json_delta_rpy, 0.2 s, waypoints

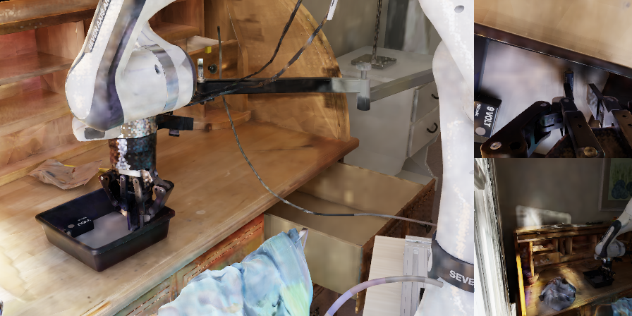R 515 -126 208, -1 1 -100, -99 15 1, 23. Camera 108 661 715, 26 -88 -40, -96 -28 0

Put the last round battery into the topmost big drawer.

{"arm": {"position": {"x": 9.0, "y": -1.6, "z": -14.1}, "rotation": {"roll": -0.8, "pitch": -0.1, "yaw": 0.0}}}
